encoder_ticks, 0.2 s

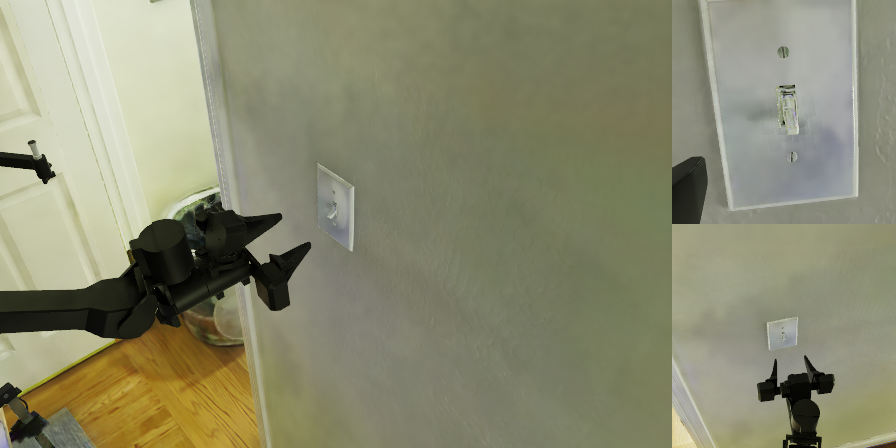R joints -9 114 92 25 -12 2, 612 -63 334, 100 5 5, 6 -100 -2, 72. Camera 322 -623 897, 42 63 -66, 83 -55 0
1942,3346,3096,2336,1906,2067,72

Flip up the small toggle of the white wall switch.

1949,3379,3124,2340,1913,2066,27
